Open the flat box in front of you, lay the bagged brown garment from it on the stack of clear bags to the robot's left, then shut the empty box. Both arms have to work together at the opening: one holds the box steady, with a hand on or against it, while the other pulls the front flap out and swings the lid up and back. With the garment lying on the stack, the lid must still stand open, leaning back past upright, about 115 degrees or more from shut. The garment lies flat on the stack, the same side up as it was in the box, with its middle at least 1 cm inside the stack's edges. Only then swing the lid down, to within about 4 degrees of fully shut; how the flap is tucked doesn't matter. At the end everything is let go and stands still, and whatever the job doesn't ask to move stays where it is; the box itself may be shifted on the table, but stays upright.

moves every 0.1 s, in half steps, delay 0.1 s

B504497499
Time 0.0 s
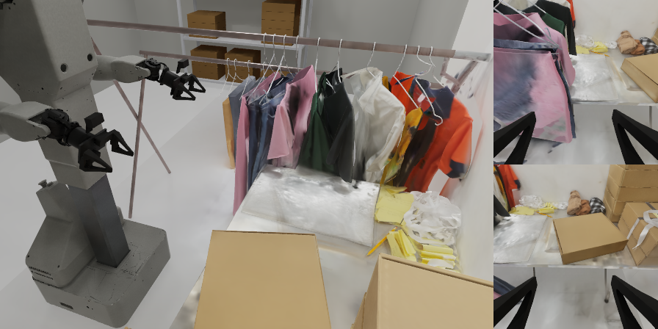C534 R417624437588536470468499405089e268612495 L456624554588536469468498405089e304612602 E500549

R502494499 B508494500
R502494499 B512491500
R502494499 B515488500
R501496497 B518487500
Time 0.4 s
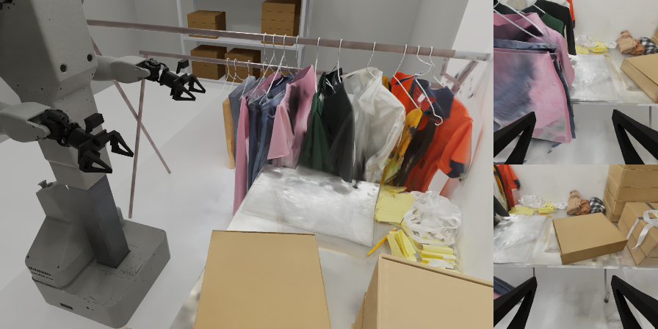C534 R417624435588536470468499405089e268612494 L457624553588536469468498405089e304612600 E500549

B519487500
B519487500
B519488500
B519488500
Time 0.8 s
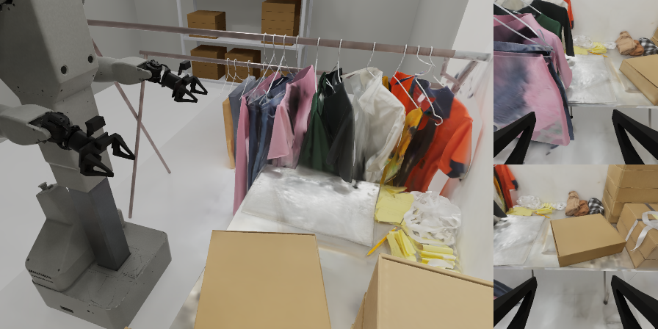C534 R420624431588536470468499405089e271612489 L459624548588536469468498405089e307612596 E500549

B519488500
B519488500
B519487500
B519487500
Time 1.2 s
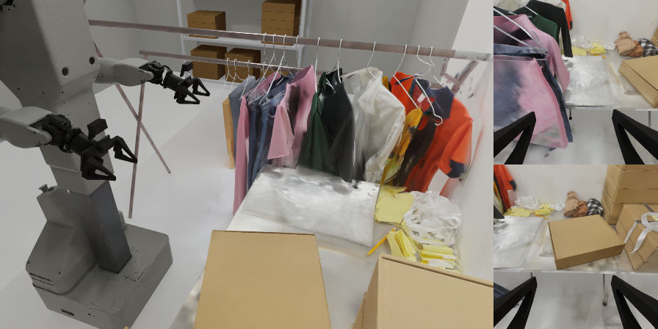C534 R423624427588536470468499405089e274612485 L462624544588536469468498405089e310612592 E500549

B519487500
B519487500
B519488500
B519488500
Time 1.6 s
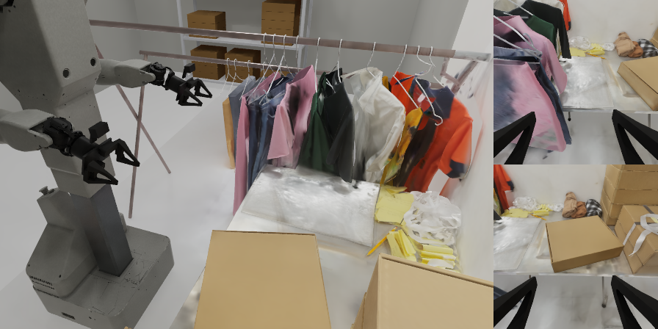C534 R425624423588536470468499405089e276612481 L465624541588536469468498405089e312612588 E500549

B519488500
B519487500
B520487500
B520487500
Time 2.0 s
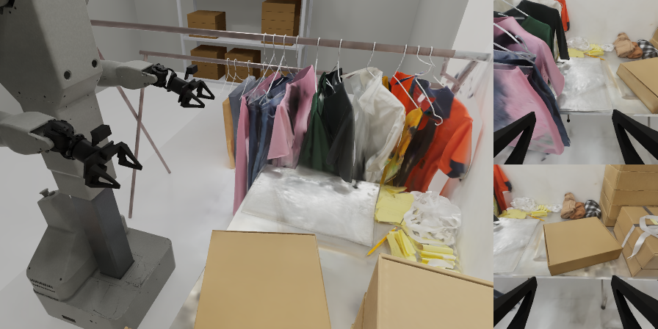C534 R428624419588536470468499405089e279612477 L467624537588536469468498405089e315612584 E500549

B520487500
B519488500
B519488500
B519488500
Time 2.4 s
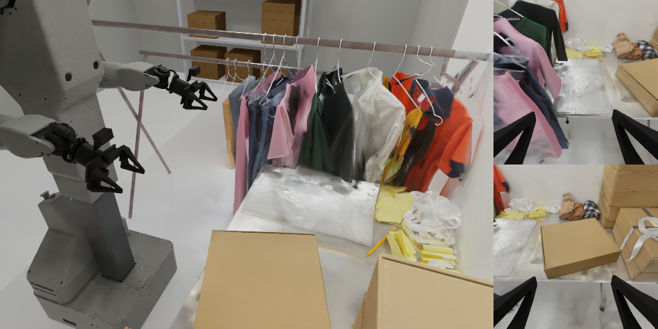C534 R430624415588536470468499405089e282612473 L470624532588536469468498405089e318612580 E500549

B519487500
B519487500
B519487500
B519487500
